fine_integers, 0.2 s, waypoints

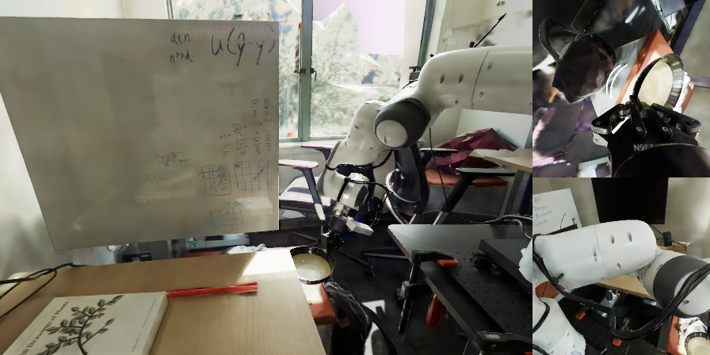R 309 -494 -187, 38 27 -88, 73 50 47, 6. Camera 528 379 455, 2 -94 -33, -100 -2 -1
30941,-49417,-18716,13246,25262,6341,640

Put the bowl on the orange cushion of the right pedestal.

31052,-49333,-20104,13237,25283,6348,0
